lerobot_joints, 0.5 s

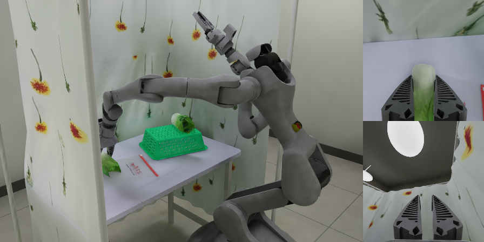R joints -39 6 -6 -170 -3 -47 7, 438 -175 741, 71 11 70, 16 -99 0, 40. L joints -47 36 124 -57 -114 45 1, 712 282 43, 39 -9 -91, -24 -97 0, 71. Camera -590 1395 857, 55 -76 -34, -81 -58 0
{"right_j1.pos": -39.1, "right_j2.pos": 6.1, "right_j3.pos": -6.3, "right_j4.pos": -170.1, "right_j5.pos": -3.2, "right_j6.pos": -47.2, "right_j7.pos": 7.0, "right_grip.pos": 34, "left_j1.pos": -46.7, "left_j2.pos": 36.1, "left_j3.pos": 124.2, "left_j4.pos": -56.5, "left_j5.pos": -113.5, "left_j6.pos": 44.7, "left_j7.pos": 1.3, "left_grip.pos": 59}

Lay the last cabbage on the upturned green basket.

{"right_j1.pos": -39.1, "right_j2.pos": 6.1, "right_j3.pos": -6.3, "right_j4.pos": -170.1, "right_j5.pos": -3.2, "right_j6.pos": -47.2, "right_j7.pos": 7.0, "right_grip.pos": 33, "left_j1.pos": -47.3, "left_j2.pos": 36.3, "left_j3.pos": 124.2, "left_j4.pos": -56.9, "left_j5.pos": -113.7, "left_j6.pos": 45.1, "left_j7.pos": 1.5, "left_grip.pos": 55}
